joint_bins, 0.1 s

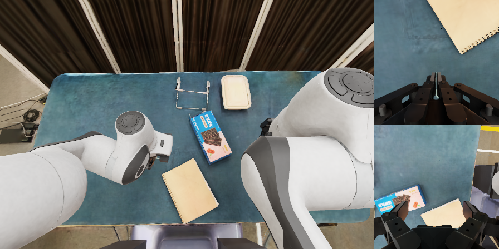R joints 0 -40 1 -153 0 113 44, 332 -249 313, 0 -2 -100, -100 -3 0, 85. L joints -12 5 -9 -151 2 156 30, 397 94 80, 0 0 -100, -99 13 0, 2. Camera 197 -42 844, 40 0 -92, -2 -100 -1

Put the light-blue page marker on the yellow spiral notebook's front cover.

128 128 128 128 128 128 128 255 121 126 122 125 128 129 115 1
